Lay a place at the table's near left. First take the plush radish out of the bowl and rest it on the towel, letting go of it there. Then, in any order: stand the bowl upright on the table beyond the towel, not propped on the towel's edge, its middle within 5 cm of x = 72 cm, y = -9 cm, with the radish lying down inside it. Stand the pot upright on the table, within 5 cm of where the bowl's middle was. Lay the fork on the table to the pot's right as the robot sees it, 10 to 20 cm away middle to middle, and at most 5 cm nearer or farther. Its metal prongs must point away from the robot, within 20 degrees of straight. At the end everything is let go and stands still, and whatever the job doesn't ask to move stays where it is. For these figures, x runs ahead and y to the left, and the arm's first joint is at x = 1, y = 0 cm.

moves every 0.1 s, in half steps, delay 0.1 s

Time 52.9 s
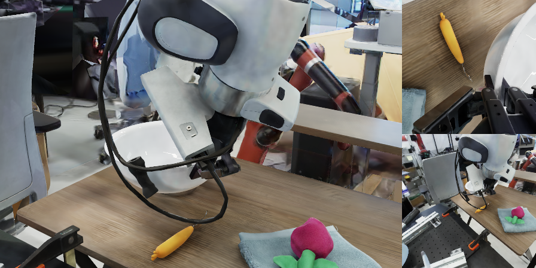C521 R499587426472584546455446571011e464444344

R585504523
R595506524
R581504524
R583512523
R585518523
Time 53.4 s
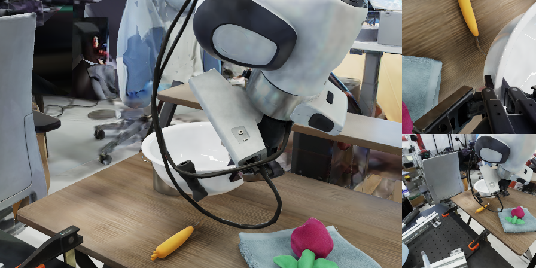C521 R514588426472584547455446571011e471448345

R594522522
R579520523
R583526523
R585530523
R593534524
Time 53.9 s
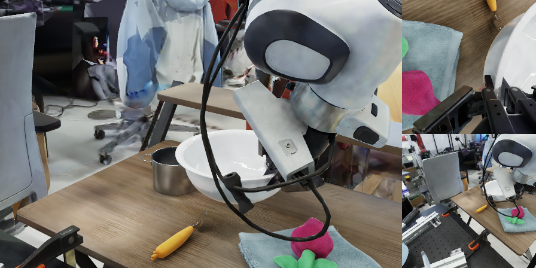C521 R528592425472584547456445571011e478455347

R578530525
R581532528
R586532532
R593534536
R575526535
